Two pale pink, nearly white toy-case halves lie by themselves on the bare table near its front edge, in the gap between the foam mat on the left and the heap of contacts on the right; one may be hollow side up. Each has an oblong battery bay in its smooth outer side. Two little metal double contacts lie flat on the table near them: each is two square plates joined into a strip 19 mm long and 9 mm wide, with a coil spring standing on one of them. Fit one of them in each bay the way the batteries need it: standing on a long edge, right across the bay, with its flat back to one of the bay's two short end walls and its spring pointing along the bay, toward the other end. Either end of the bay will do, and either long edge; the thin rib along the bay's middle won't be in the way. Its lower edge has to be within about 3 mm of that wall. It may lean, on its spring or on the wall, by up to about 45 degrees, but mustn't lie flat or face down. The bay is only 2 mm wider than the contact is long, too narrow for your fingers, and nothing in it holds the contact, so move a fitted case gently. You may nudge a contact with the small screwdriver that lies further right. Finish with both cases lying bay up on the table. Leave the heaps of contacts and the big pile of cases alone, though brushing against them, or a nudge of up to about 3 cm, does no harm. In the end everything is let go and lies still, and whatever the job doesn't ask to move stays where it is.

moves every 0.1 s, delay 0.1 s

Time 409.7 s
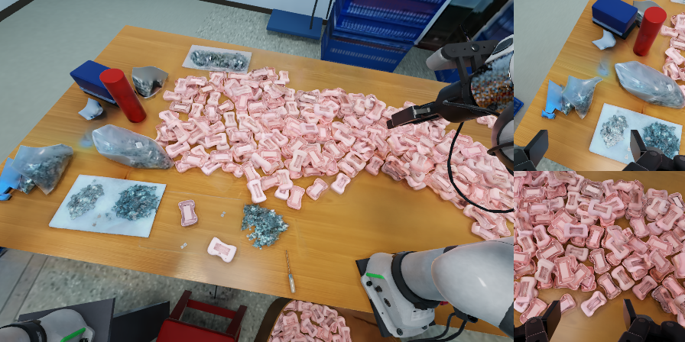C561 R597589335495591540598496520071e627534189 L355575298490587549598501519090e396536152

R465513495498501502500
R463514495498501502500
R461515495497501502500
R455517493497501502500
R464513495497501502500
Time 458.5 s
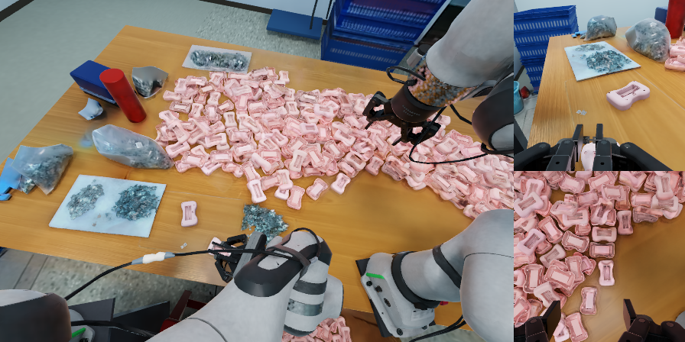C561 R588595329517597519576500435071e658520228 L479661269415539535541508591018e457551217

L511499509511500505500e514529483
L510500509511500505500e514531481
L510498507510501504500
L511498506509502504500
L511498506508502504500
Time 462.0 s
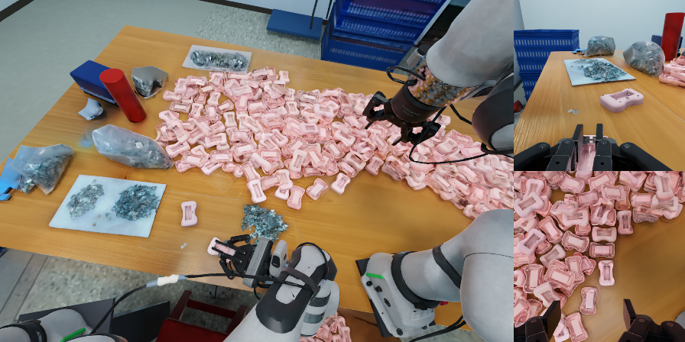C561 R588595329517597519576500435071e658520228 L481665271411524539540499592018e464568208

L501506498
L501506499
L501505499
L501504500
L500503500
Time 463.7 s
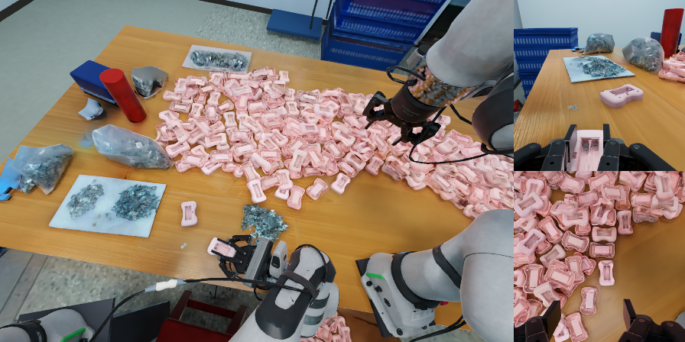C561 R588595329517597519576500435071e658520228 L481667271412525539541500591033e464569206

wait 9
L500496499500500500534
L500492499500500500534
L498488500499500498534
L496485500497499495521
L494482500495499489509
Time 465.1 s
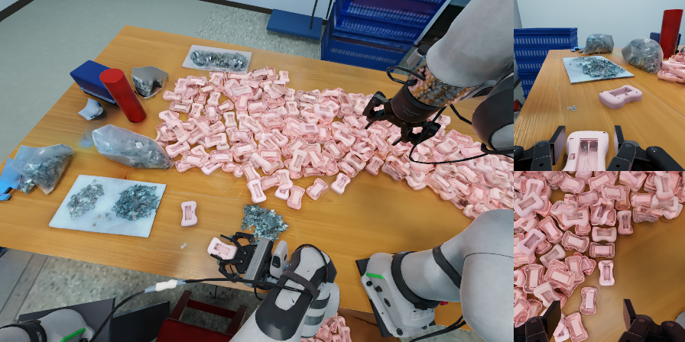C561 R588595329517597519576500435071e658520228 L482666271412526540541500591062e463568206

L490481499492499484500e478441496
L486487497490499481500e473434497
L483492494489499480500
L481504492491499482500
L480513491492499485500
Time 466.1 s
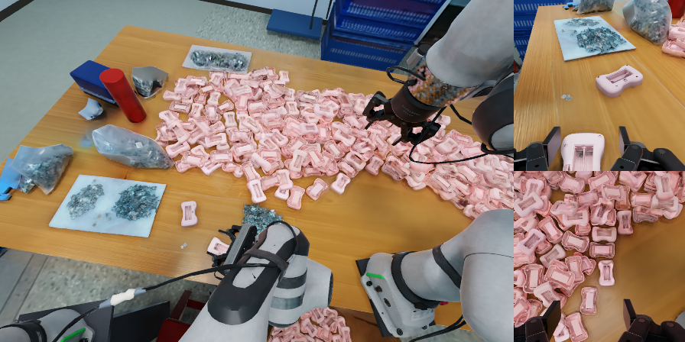C561 R588595329517597519576500435071e658520228 L479667274424555535542501591067e455547206

L493511493499498497500e498498495
L494511493499498498500e500500494
L494508495
L495508497
L495509498
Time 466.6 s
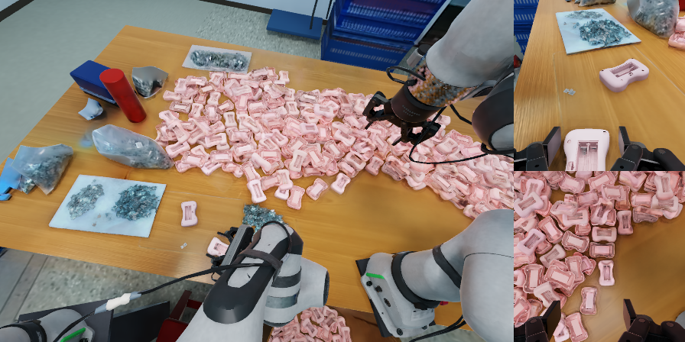C561 R588595329517597519576500435071e658520228 L479669272425557533541501591067e455547206

L495509498
L495508499
L496506499
L496505498
L496504499
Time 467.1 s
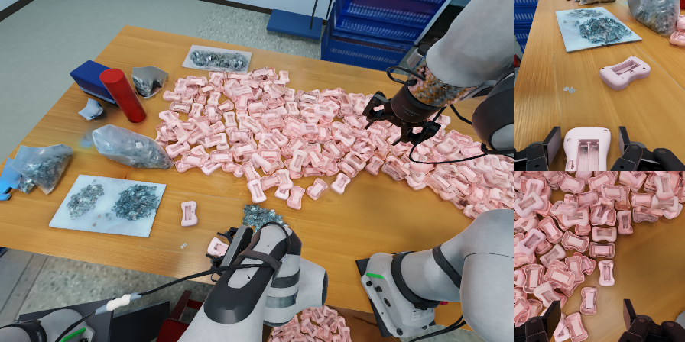C561 R588595329517597519576500435071e658520228 L478671272425557533540501591067e455548205

L497502499
hold
hold
hold
hold
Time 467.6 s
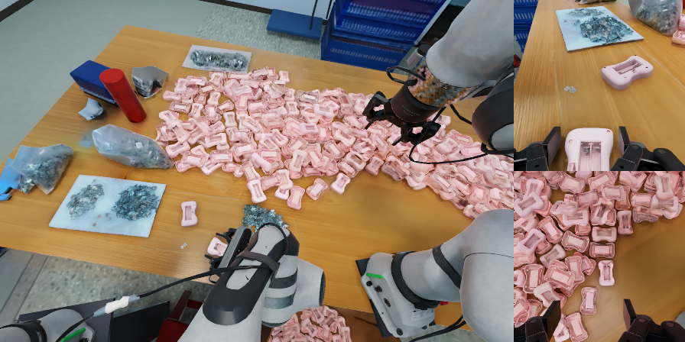C561 R588595329517597519576500435071e658520228 L477671272425557533541501591067e455548205

hold
L500500500500500499471
L500500500500500499471
L500496499500500500472
L500491499500500500486
L500485498499500497486
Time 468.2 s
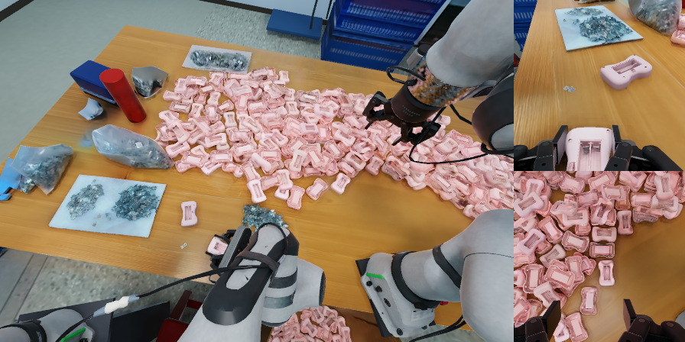C561 R588595329517597519576500435071e658520228 L478671272425557533541501591052e455548205

L500478498497500494486
L499473497494500487490
L498469496491500482490
L496474494488499478490
L494479492487499476490
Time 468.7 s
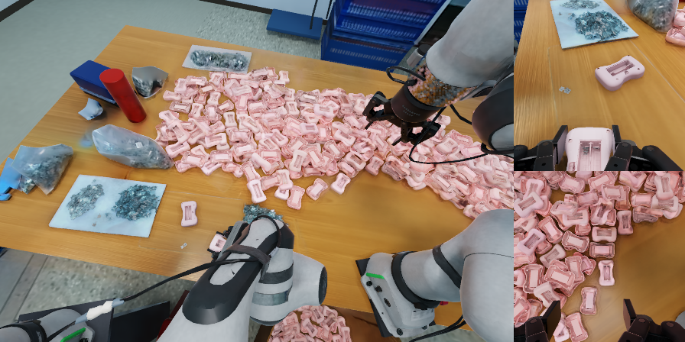C561 R588595329517597519576500435071e658520228 L480667274432566532541498591052e450541206

L493486490486500476490
L494491489486500476490
L495499489488500479490
L497505491489500481490
L497505493494500492490
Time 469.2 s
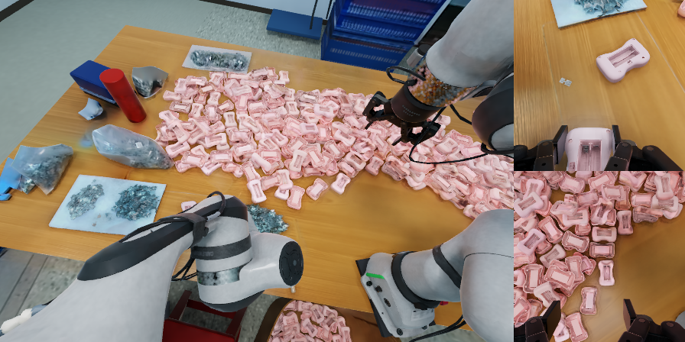C561 R588595329517597519576500435071e658520228 L479665273456587521541499591052e436525211

L498504495498500501490
L502501496503500510490
L504502497506500517490
L506502501510500522490
L509504505513500524490
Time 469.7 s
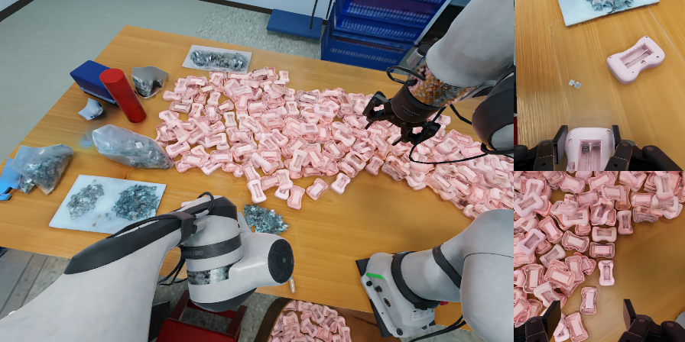C561 R588595329517597519576500435071e658520228 L475666270450585519540503591052e436525212

L511506508514501524490
L510506510514501523490
L509505511513501519490
L509503512512501516490
L508501511510501512490
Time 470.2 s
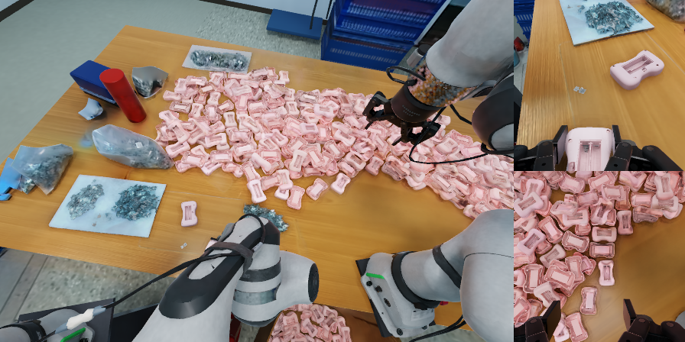C561 R588595329517597519576500435071e658520228 L475669269431567527540504592052e449539206

L507499510508501510490
L507499509507501507490
L507500508506501505490e509516497
L506501507505501503490e507513497
L505500506504501503490
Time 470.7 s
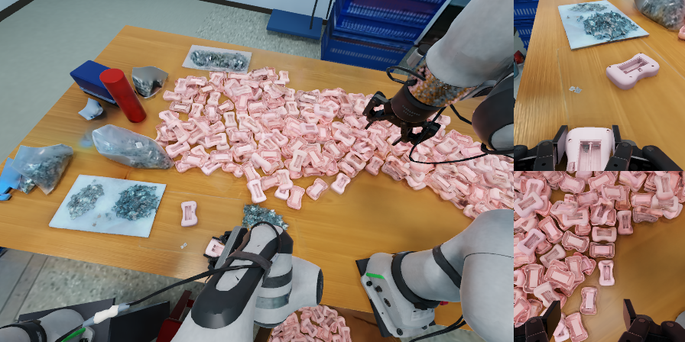C561 R588595329517597519576500435071e658520228 L476671271426560530540503592052e454546204

L505499505504501502490
L505499505504500502490
L505499505503500502490
L505499505503500502490
L505499505503500502490
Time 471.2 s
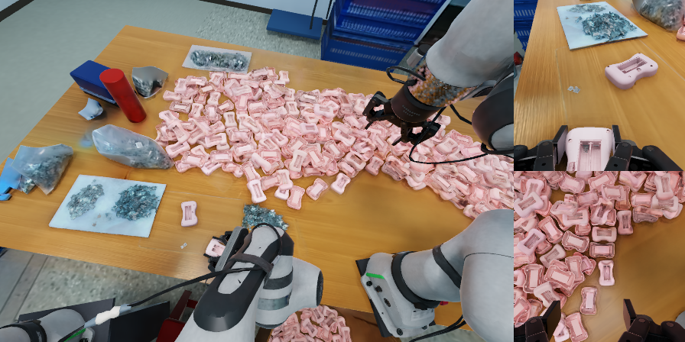C561 R588595329517597519576500435071e658520228 L476671271426559531540503591052e454547203

L504499504503500502490
L503499504503500501490
L502499503
L501498503
L500498502
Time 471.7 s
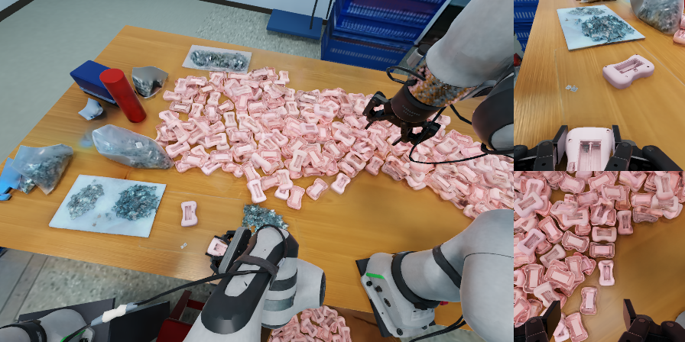C561 R588595329517597519576500435071e658520228 L478672272425557533540500592052e455549203

L499498501
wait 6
L499500498
L499500498
L499500498
L499500498499500500515
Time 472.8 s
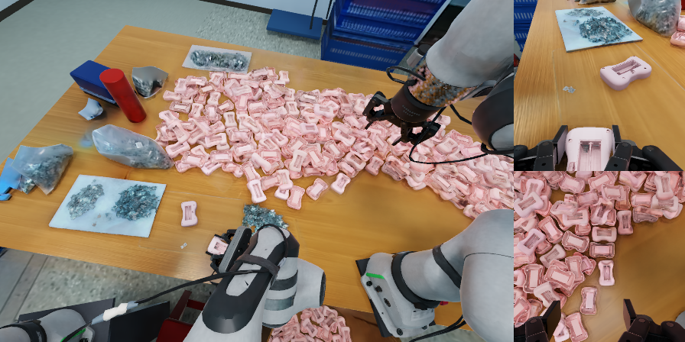C561 R588595329517597519576500435071e658520228 L478671272425557533541500591052e455549203

L499499498499500500515
L499499498499500500515
L499499499499500500508
hold
hold
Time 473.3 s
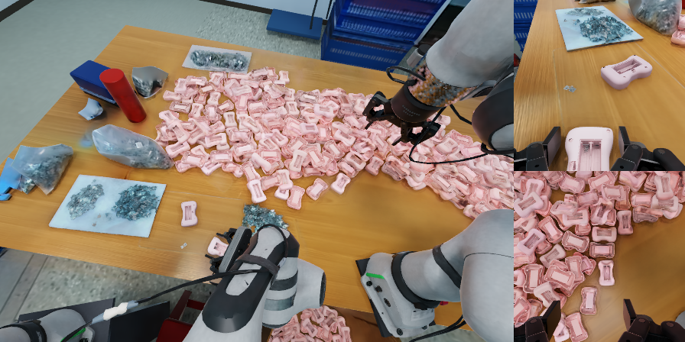C561 R588595329517597519576500435071e658520228 L478671272425557533540500591067e455549203

hold
hold
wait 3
L504493498
L507487497
L514482494
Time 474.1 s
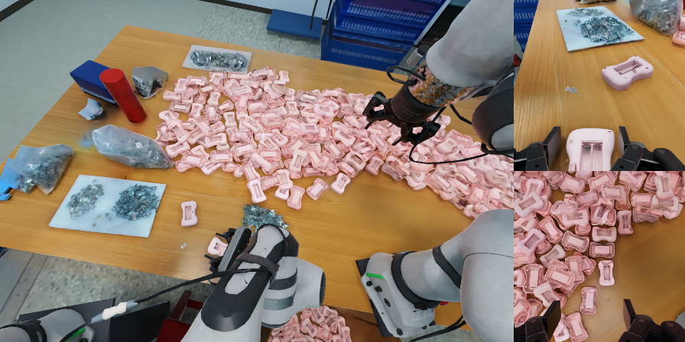C561 R588595329517597519576500435071e658520228 L477670272425557532540501592067e455548203

L520479492
L518484494
L514491497
L509497499
L506500500
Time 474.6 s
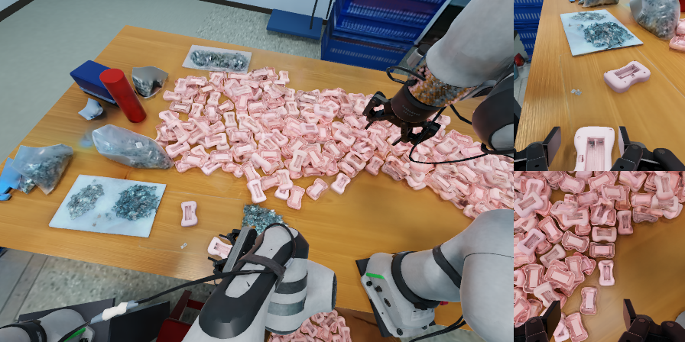C561 R588595329517597519576500435071e658520228 L481665270425558531540501592067e453546204

L506501500
L506501501
L505501501
L504502502
L502503503
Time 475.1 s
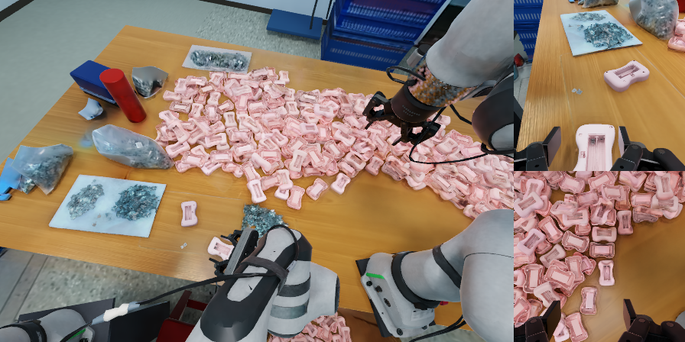C561 R588595329517597519576500435071e658520228 L482664269425558532540501592067e454546203

L501503504
L500502503
hold
hold
L500499498
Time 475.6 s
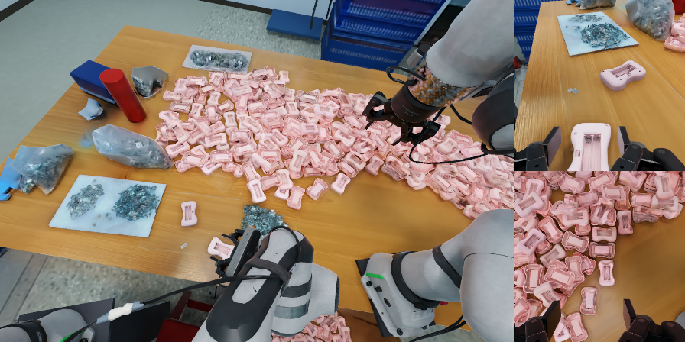C561 R588595329517597519576500435071e658520228 L482665270425557533541501591067e455548203

L499499498
L499500498
L499500498
L499500497
L499500497
L499500497
L499500497
L499500498
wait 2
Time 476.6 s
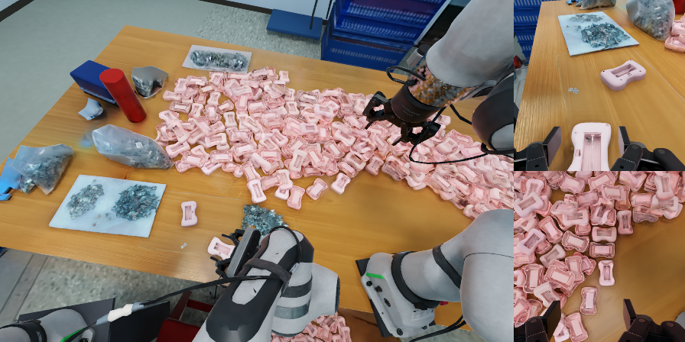C561 R588595329517597519576500435071e658520228 L483665270425557533541501591067e454547202

hold
R487506494500497500460 L491487502500500498500
R475511489499493500460 L482475505499500498500
R464517484498490500460 L474464507499501497500
R469516487499491500474 L476468506498501497500
R468517488499490500490 L471468507498502496500
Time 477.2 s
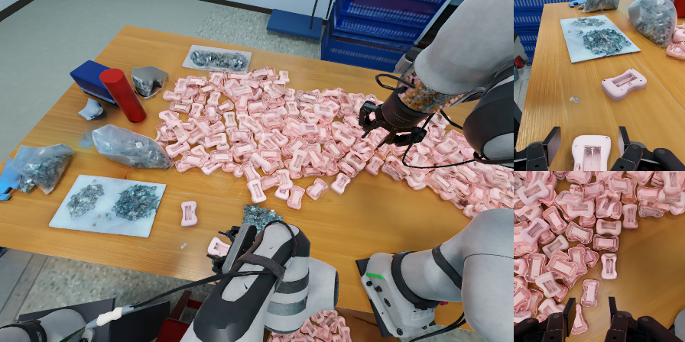C561 R581597326515597519579499439035e658519230 L479660271425558531539501592067e451543203

R467518487498489500500 L467470510498504495500
R462519485498488501500 L463470513498505494500
R471515488498490500500 L470478510499505494500
R470516488498489500500 L469479509498504493500
R467517488498488500500 L467478510498505492500
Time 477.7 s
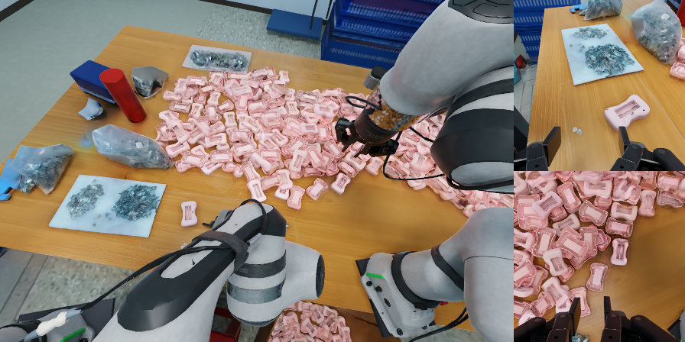C561 R569603321514597519586498449029e654516236 L469649275427562529539502592067e440530206

R462519486498486501500 L464475512498505491500
R471516489498489501500 L472481508498504492500
R470517488498489500500 L471483507497504491500
R468517488498488500500 L470484509498504490500
R462518485497487501500 L467482512498505489500
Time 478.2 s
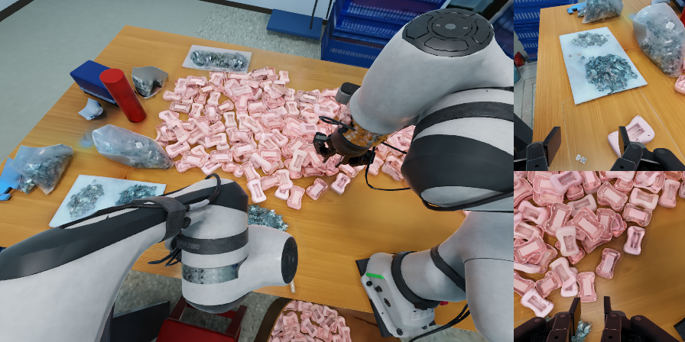C561 R557609316511598518592497460029e648513240 L457642279432568527541504591067e425518212

R470514489498489500500 L476487507499503490500
R469514490498489500500 L475487505499502489500
R465514490498488500500 L474485507499503488500
R459515488497487501500 L470483511500503488500
R468512492498490500500 L477486508500501489500
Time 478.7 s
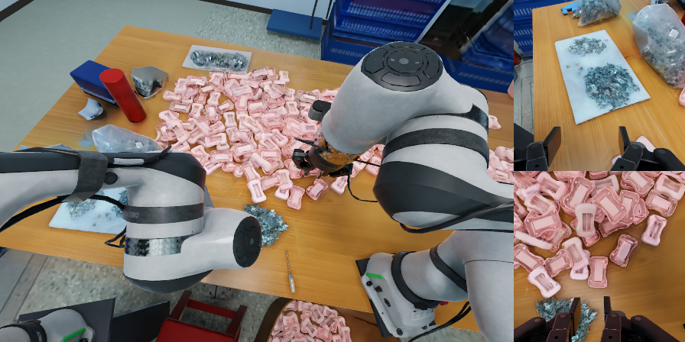C561 R545615310509598517596496473029e640510245 L445637283437573527544506589067e405511221

R466513492498489500500 L475484508499500488500
R463514492498488500500 L472481511500501488500
R458516489497486500500 L467478515500501488500e409507518
R467512492498490500500 L476482512501500489500e426507510
R466514492498489500500 L475480513501501488500
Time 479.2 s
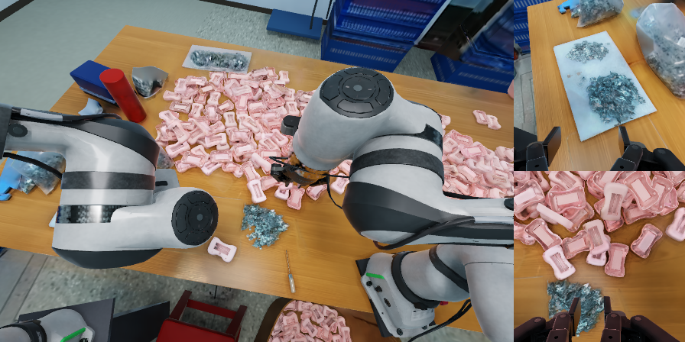C561 R533621305507599516599496486029e630508249 L433632286443579523545507589067e381510231

R463515491497488500500 L472477515501502489500
R458516488497487500500 L467475518501503489500
R467512492498490500500 L475479515502503491500
R465514492498489500500 L473478515502503490500e433522485
R462515491497488500500 L471476516502503490500
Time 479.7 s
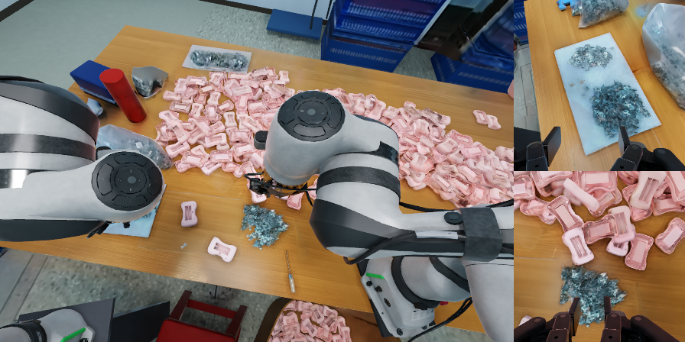C561 R521627300505599514600495498029e619508252 L423628289451585519546507589067e359514232

R458517489497487501500 L465473519502503490500
R466513492498490500500 L472477518503502492500
R465515492498489500500 L470476518503502491500
R462516491497488500500 L468475518503502491500
R457518488497486501500 L463472520503502491500
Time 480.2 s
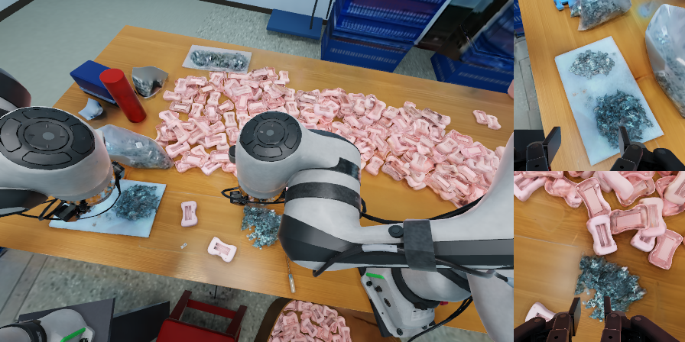C561 R509633295504599512599495511029e607509254 L412622293459590515548508587067e342521226

R466514492498490501500 L471476517504502492500
R465516492498489501500 L468475518504501491500e461530465
R463517491497488501500 L465475519504502491500e465530463
R458518489497487501500 L459472521504502492500
R466514493498490500500 L467475518505501494500
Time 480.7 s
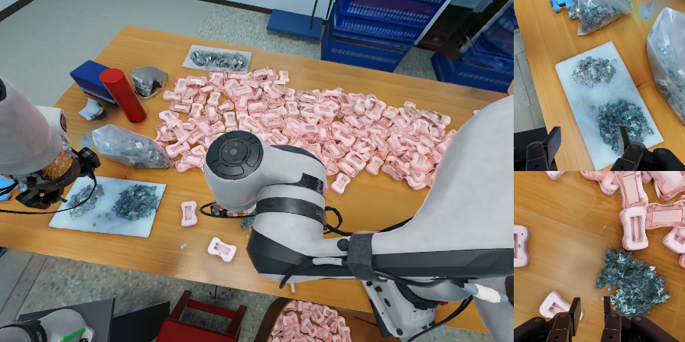C561 R497639289502600509597495524029e595511255 L401617296468594511551507586067e329530218

R464516492498490500500 L465473519505500494500
R461517491497488501500 L463471521504500494500
R456519488497487501500 L458469525503500493500
R465515492497490501500 L465473523504500495500
R464517492498489501500 L474479519505499496500e490514483
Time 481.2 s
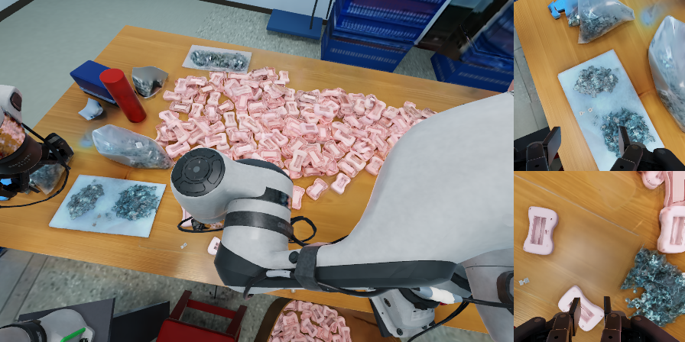C561 R485646284502600507593496537029e584516256 L390612300476597508553506585067e322537210

R462519491497488501500 L484484514506499499500
R457520489497487501500 L489487511506499501500
R465516493497490501500 L491487511506499501500
R463518493497489501500 L492487511506498501500
R462520492497488501500 L492488510506498501500
